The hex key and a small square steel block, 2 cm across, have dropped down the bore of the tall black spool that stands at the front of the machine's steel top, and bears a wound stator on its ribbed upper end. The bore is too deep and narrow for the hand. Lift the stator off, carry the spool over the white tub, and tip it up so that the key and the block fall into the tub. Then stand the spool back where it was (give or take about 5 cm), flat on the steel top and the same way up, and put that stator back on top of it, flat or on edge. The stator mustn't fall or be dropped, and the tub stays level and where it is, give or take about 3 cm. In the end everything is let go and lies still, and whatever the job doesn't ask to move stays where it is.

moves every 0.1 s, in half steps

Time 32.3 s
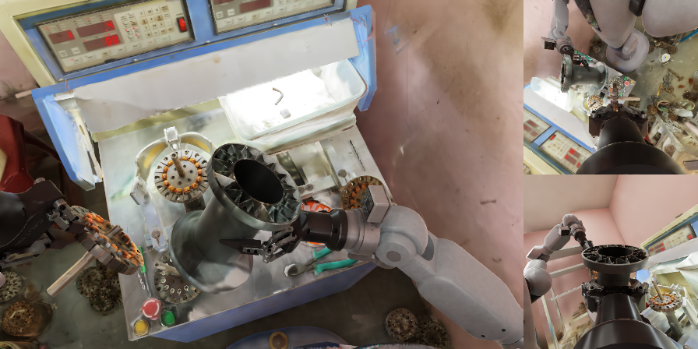C565 R481642294402483504497539592092e626681241 L444615281509598520432521429013e412556181

R498596475529500467490e508496477
R504600480527498466490e508496477
R508596487522500468490e508494479
R513594494520500467490e510494479
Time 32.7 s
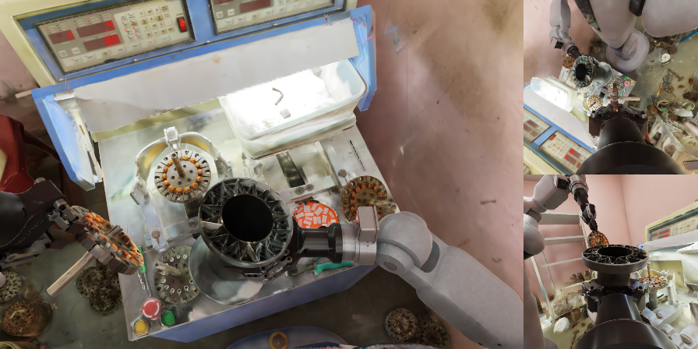C565 R482663290400508501503520598092e627680237 L444615281509598520432521429013e412556181

R517586495520500471490e508494481
R520578500517502473490e507494483
R520570500513500476490e507496485
R518556501512500480490e504496489
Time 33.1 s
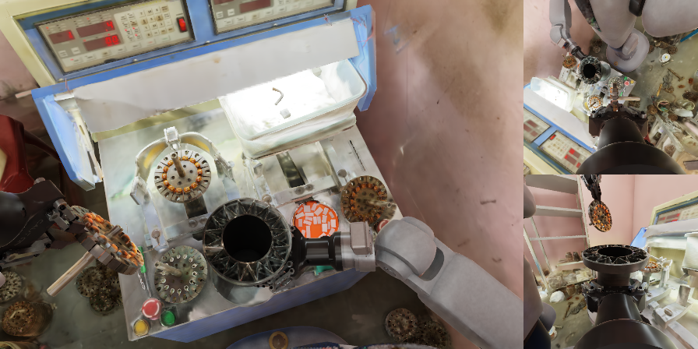C565 R486680290404527503505507600092e629679234 L444615281509598520432521429013e412556181

R517546505509502483490e504498491
R513532505506502489490e503498492
R508516503503500494490e501498496
R502506502e500500500
